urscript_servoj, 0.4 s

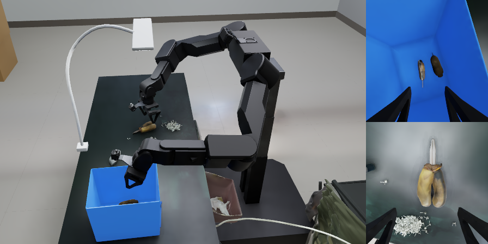R joints -66 26 91 -89 -78 -37 75, 450 -100 78, 0 1 -100, 47 -89 -1, 89. L joints 44 -57 -34 70 65 -13 -70, 525 471 184, 43 -12 -90, -23 -97 2, 48. Camera 432 1384 1056, -9 -82 -56, -99 11 0
servoj([-1.1471, 0.4555, 1.5889, -1.5615, -1.3612, -0.6435, 1.3015]) # right
rq_move(28) # right
servoj([0.7694, -0.9919, -0.5881, 1.2194, 1.1399, -0.2269, -1.2174]) # left
rq_move(132) # left

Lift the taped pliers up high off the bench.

servoj([-1.1669, 0.4436, 1.6555, -1.5284, -1.4059, -0.6413, 1.2391]) # right
rq_move(24) # right
servoj([0.7999, -1.0327, -0.5578, 1.2675, 1.1657, -0.2336, -1.2463]) # left
rq_move(130) # left
